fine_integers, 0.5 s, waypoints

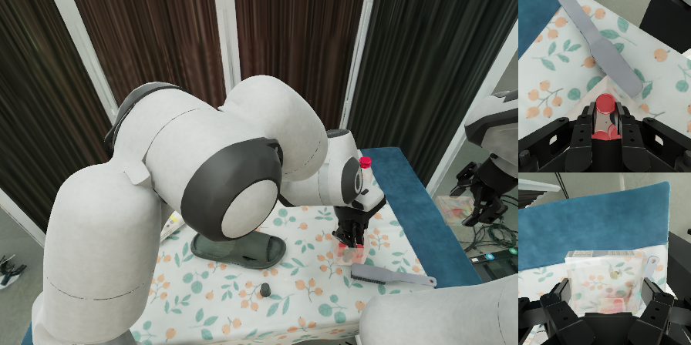R 327 -475 195, 2 23 -97, -100 10 0, 77. L 319 -242 72, -30 -25 -92, -64 77 0, 22. Camera -125 8 821, 69 0 -72, -3 -100 -3
32737,-47505,19474,-19867,21920,2306,7654,31924,-24179,7156,9323,-25956,1956,2167

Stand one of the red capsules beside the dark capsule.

32730,-47525,19471,-19869,21916,2301,3676,32326,-23664,9805,9318,-25959,1935,0
